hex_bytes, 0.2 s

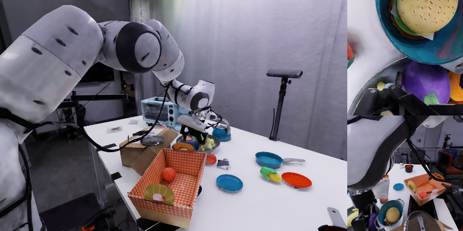R 76 396 823, -21 97 13, -82 -25 52, 80. Camera 446, -1 27 96, 100 4 0

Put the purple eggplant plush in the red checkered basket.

8008008007ED80E7FF17D
